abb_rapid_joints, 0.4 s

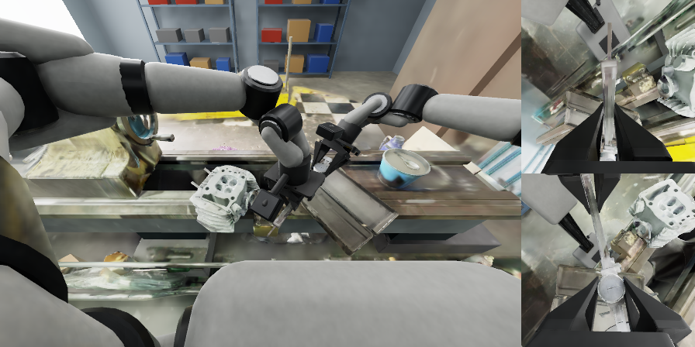R joints -59 63 -57 -109 23 -9 -85, 403 -100 183, -39 48 -79, 78 62 -1, 38. L joints -81 42 -75 -122 -24 -56 -66, 292 -12 183, -7 -9 -99, 61 78 -11, 15. Torso joints 704. Base. Camera 64 59 518, 70 0 -72, 0 -100 0
T_ROB_R: MoveAbsJ [-59.4,62.5,-57.1,-108.6,23.1,-8.5,-85.3], vmax, fine, tool0;
T_ROB_R: g_MoveTo 38.3;
T_ROB_L: MoveAbsJ [-81.3,42.2,-74.7,-121.8,-24.1,-55.6,-65.8], vmax, fine, tool0;
T_ROB_L: g_MoveTo 14.7;
Set_torso [703.6];
Set_base [0.0,0.0,0.0];

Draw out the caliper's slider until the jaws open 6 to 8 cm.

T_ROB_R: MoveAbsJ [-59.5,63.7,-57.5,-111.2,22.9,-6.9,-83.9], vmax, fine, tool0;
T_ROB_R: g_MoveTo 29.9;
T_ROB_L: MoveAbsJ [-81.4,41.8,-74.7,-121.8,-23.5,-55.7,-65.9], vmax, fine, tool0;
T_ROB_L: g_MoveTo 0.0;
Set_base [-0.2,0.1,0.0];
